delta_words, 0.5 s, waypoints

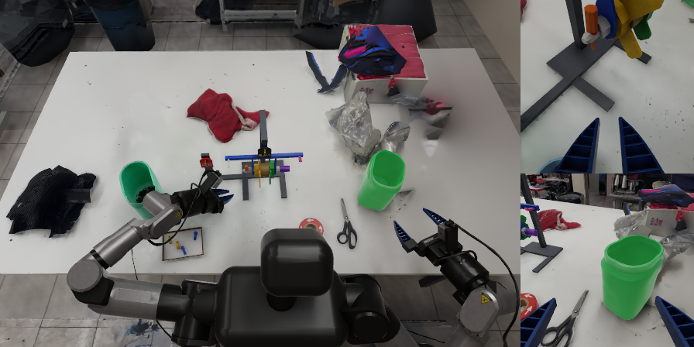R 457 912 374, -36 28 89, 93 -2 38, 102. L -128 1034 521, 63 61 48, 67 -12 -73, 20. Camera 1157, -1 86 51, 100 1 0

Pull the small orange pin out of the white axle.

L right 36 up 45 away 52 tipaway 21 cw 3 tipright 16 close 1
